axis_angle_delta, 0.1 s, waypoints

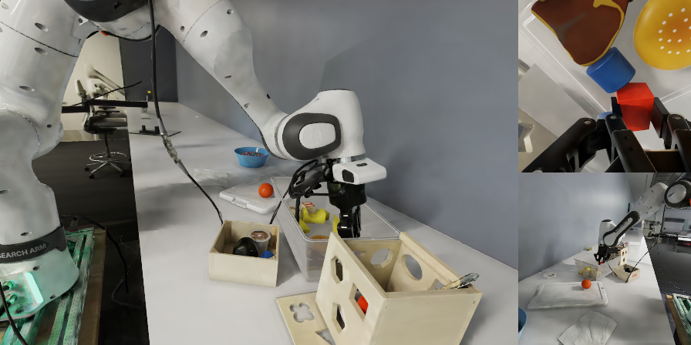R 622 -292 32, 12 -25 -96, 81 59 -6, 33. Camera 207 -627 374, 43 84 -33, 90 -44 5

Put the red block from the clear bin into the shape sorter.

position: 0.0 0.2 0.0; rotation: 0.94 -0.34 -0.04 0.6; gripper: 0.0
